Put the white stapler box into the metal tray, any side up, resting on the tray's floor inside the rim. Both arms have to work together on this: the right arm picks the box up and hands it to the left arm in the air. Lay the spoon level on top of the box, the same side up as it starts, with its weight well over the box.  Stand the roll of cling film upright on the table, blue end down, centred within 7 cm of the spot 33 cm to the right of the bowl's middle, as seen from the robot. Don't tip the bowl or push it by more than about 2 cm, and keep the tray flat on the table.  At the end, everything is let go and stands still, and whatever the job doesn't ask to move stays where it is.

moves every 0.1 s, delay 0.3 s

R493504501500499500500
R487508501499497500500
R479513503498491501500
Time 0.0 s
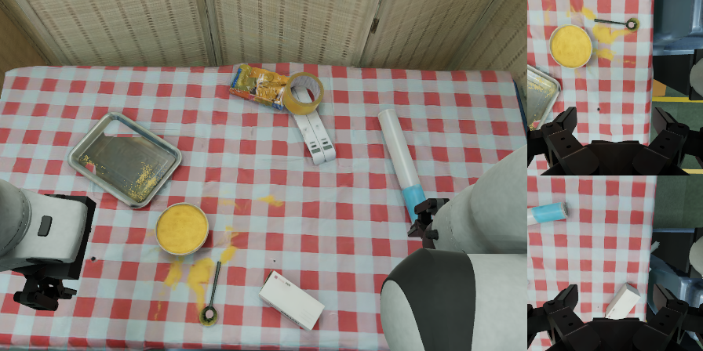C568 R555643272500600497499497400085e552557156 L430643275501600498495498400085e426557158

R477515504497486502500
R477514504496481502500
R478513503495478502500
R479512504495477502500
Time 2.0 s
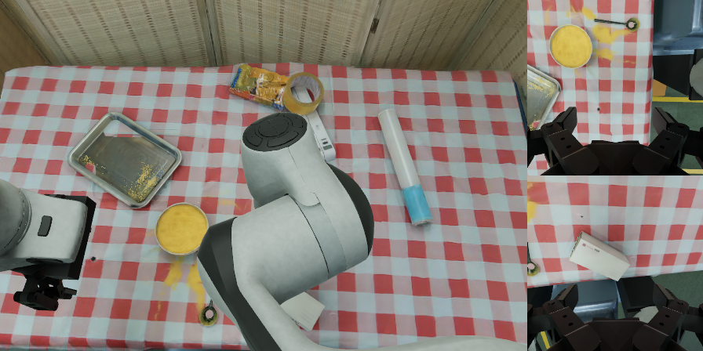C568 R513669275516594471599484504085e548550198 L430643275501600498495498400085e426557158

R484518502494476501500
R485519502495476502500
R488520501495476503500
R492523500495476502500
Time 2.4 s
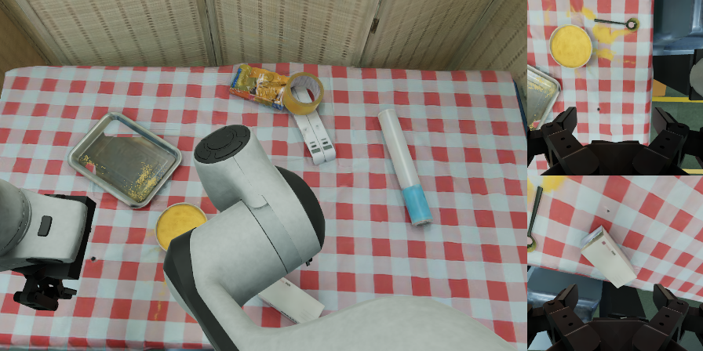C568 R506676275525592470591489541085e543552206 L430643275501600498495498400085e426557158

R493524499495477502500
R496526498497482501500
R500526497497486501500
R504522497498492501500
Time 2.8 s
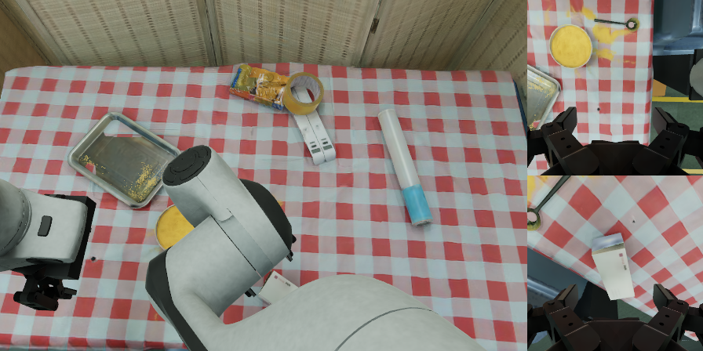C568 R501684274532591473570496571085e537554213 L430643275501600498495498400085e426557158

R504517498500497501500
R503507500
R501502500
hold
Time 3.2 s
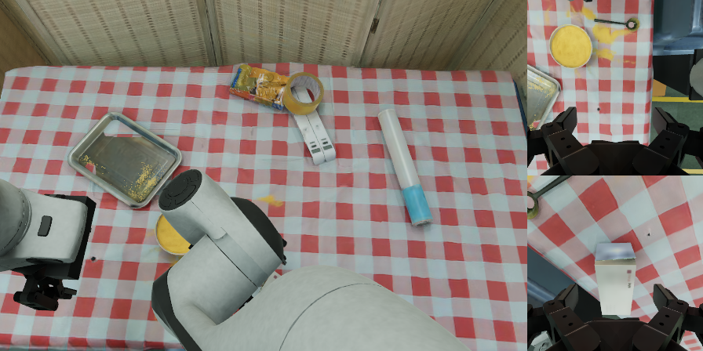C568 R501694272535590475557500582085e534556218 L430643275501600498495498400085e426557158

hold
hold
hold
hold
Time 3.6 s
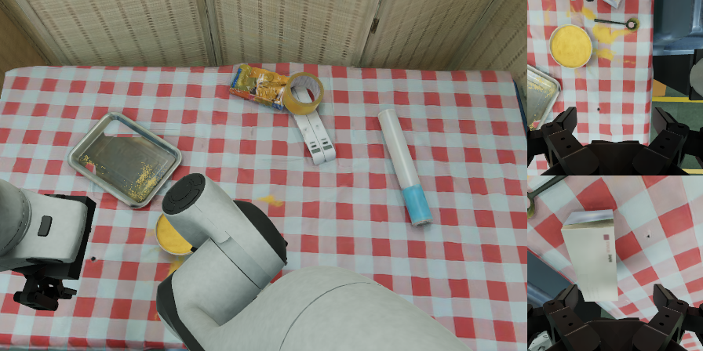C568 R501695273535591476557500582085e534556218 L430643275501600498495498400085e426557158

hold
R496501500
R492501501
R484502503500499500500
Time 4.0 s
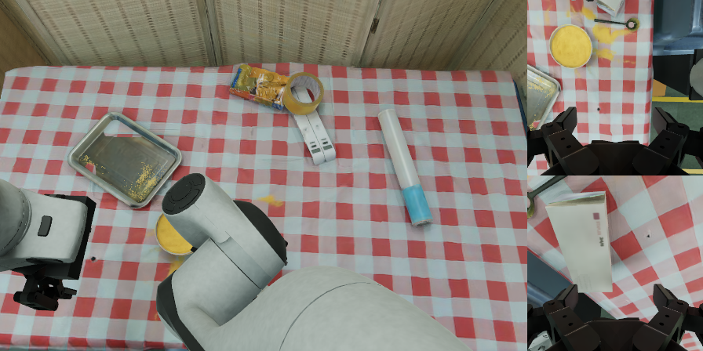C568 R501695272535591476556500583085e534556218 L430643275501600498495498400085e426557158

R479502505
R473503506499498499500
R469503506
R467506506499498499500
R469509506500498500500
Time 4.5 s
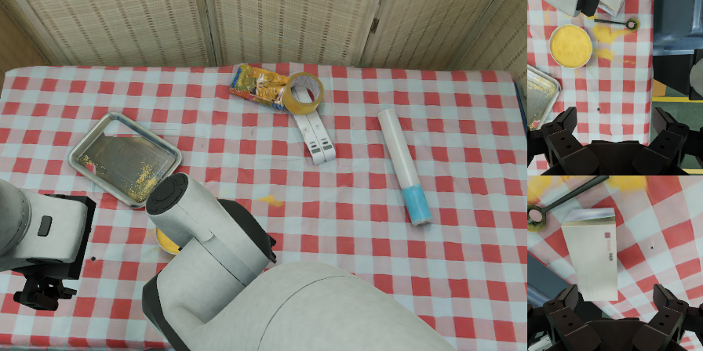C568 R495695274535591477555500584085e531558220 L430643275501600498495498400085e426557158

R487519501
R503527496
R511528494
R507522497
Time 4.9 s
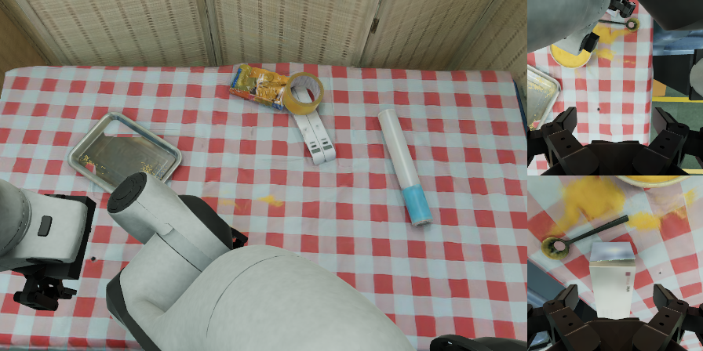C568 R482698275537590478552500585085e525563226 L430643275501600498495498400085e426557158

R503512499
R502509499
R502505500500500500460
R500503500500500500460
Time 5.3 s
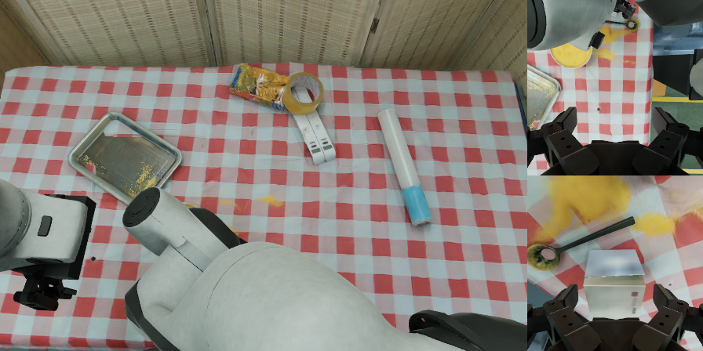C568 R485708273537590478552500585085e524565229 L430643275501600498495498400085e426557158

R499501501500500500460
R499501501500500500460
R500501501500500500460
R500501501500500500460
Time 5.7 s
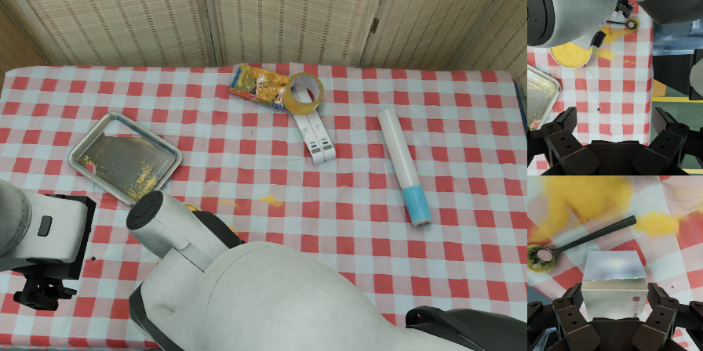C568 R486709273537590478552500585067e523566230 L430643275501600498495498400085e426557158

R500501500500500500460
R500501500500500500460
hold
hold
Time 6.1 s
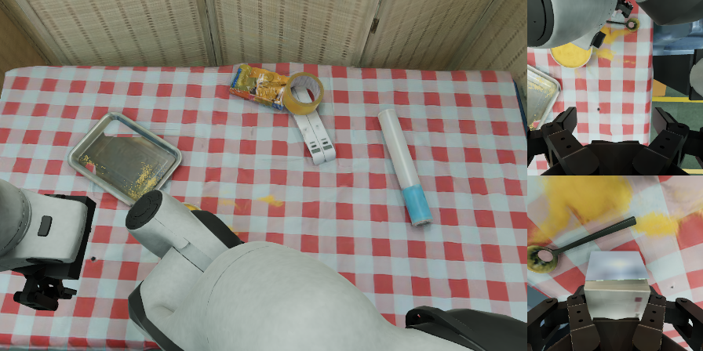C568 R486709273537590478552500585052e523566230 L430643275501600498495498400085e426557158

R505495502
R510489503
R514482504500508500490
R514479503500515500490
R510483502499523501490
R507487501499528501490
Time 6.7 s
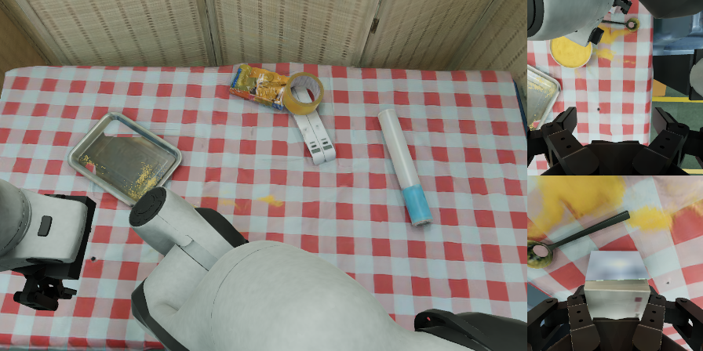C568 R488707274537590477554499584052e525565229 L430643275501600498495498400085e426557158

R505489500499529501490 L502501501
R505488500500530500490 L504502503
R504487500500530500490 L508503505
R505487501500530501490 L511504507500500499500
